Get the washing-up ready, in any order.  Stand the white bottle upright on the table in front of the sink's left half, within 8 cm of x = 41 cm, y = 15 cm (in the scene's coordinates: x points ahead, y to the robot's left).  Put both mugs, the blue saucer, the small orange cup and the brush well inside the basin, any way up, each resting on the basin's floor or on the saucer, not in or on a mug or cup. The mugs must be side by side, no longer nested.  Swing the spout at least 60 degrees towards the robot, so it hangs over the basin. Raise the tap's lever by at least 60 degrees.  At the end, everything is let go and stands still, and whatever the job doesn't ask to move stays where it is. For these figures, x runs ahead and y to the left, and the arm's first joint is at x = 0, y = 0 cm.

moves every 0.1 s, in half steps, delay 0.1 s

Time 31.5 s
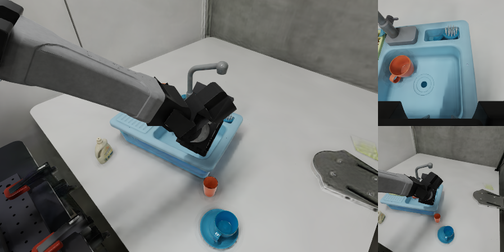C543 R507611345522572566586517453036

R517456428500508494500
R518456426500510494505
R516458424498510494505
R515458416498510494500
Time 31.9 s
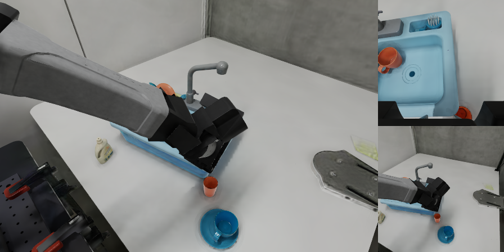C543 R510611334524574563583517448040

R514458431500508494500
R516458426498510494500
R516458424498510494500
R522456414497510492500
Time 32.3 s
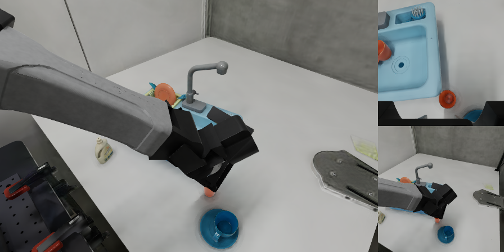C543 R512612323526575560580518443041

R525454432499508490500
R528452429499508490509
R533452427499510490509
R537454419497510491500
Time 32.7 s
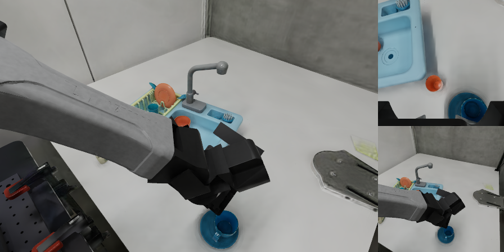C543 R513613312527577558577519439046

R535458430498510488500
R532474429497510491506
R527490427494512496505
R529494422495512498500
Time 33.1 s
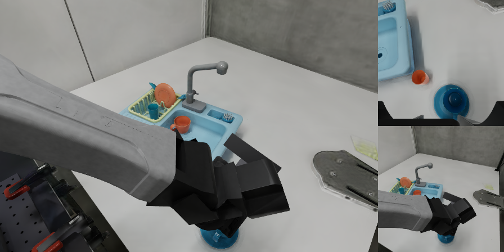C543 R517609301532577555574516435054

R524500430496512499500
R516520450496508499500
R511530473
R511532483
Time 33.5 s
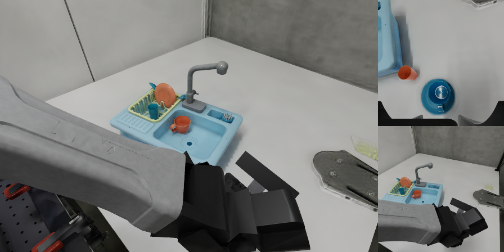C543 R520611292535577553571516431054

R510530486
R508522487
R506518487
R505518485
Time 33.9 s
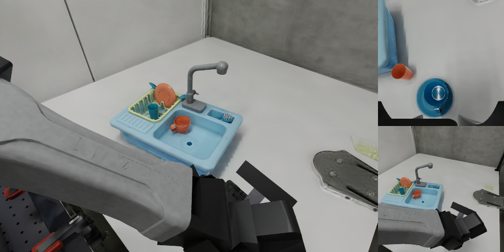C543 R522616292535577553571515431054

R505518485
R504520486
R503518484
R503512484
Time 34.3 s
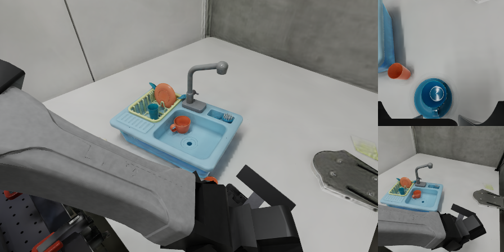C543 R522619292535577553571515431054

R501506485
R501502485
R502502487
R501502485
R501502485
R501502485
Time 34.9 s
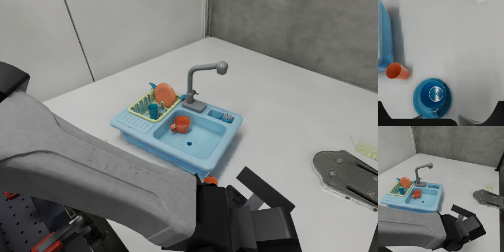C543 R522620292535577553571515431054

R500502487
R499502492
hold
hold
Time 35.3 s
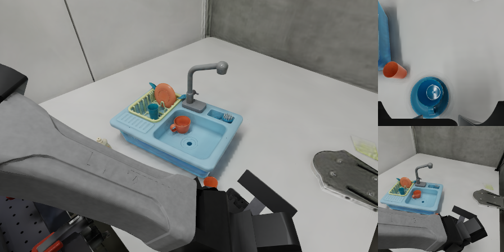C543 R523620290536578552570514430054

hold
R521510518499494498500
R542520536500490494500
R542516534500490494500
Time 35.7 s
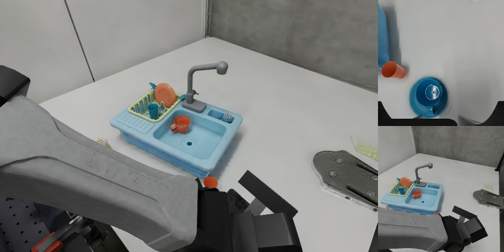C543 R523620290536578552570514430054

R545514548499488492496
R559508560500484487500
R552500550500488489500
R527496535501492496500
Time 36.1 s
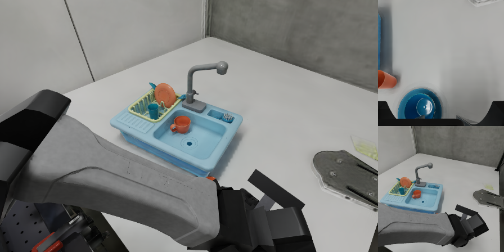C543 R532626295537576553574510434049

R509492518
R504500511
R500512511501496502500
R495524510502496506500
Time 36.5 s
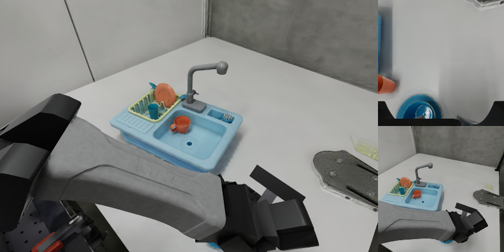C543 R533626297536576554575510435050

R491534512501496508500
R489534512501498508500
R493528511502498506500
R500510511
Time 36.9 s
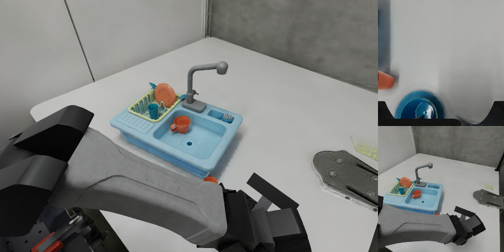C543 R530633296532578554575513435050

R502502512
R506496511
R506494511
R506494511
R506494511
R506494511502498499460
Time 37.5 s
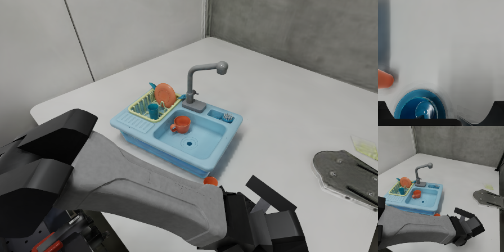C543 R530634296531579554575514435050

R504496511502498499460
R501496510502498499465
R497498510502498499487
R498498507
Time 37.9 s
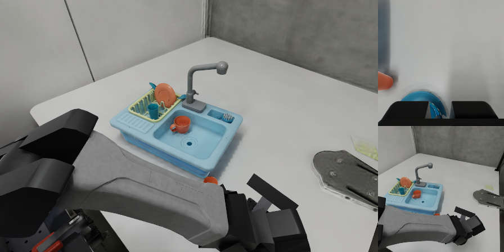C543 R531634297532578554575514436002

R498500505
hold
R507474502501500496498
R517450500500500489498
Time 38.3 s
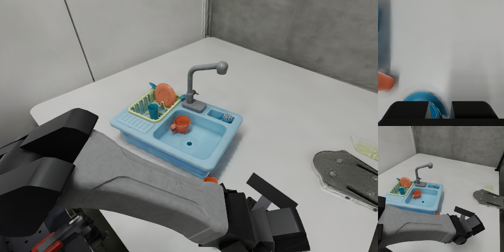C543 R531634298531578554576514436002

R515412501501500491498
R512376504499500492498
R513334506501500491498
R536340504500500481498
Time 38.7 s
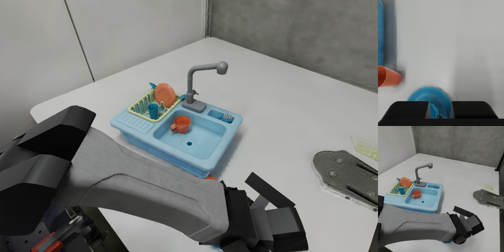C543 R527633298527580554575518436002

R545364501499502475498
R530362500500502481498
R507356502500502494498
R505328502500502494498
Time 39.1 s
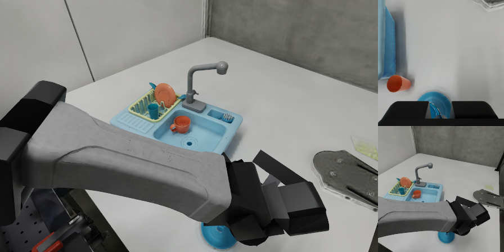C543 R528617299526580555575518437002

R524346502500502483498
R528384501501502478498
R515424499501502485498
R506446498499504492498
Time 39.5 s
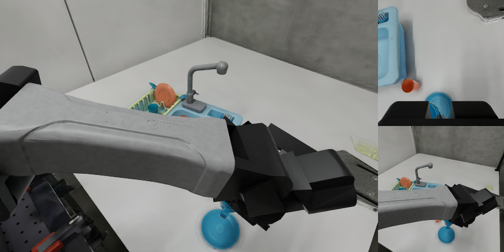C543 R530603300528579555576517437002

R505448496499504492498
R505448496499504492498
R506450498499502492498
R505456496499502492498
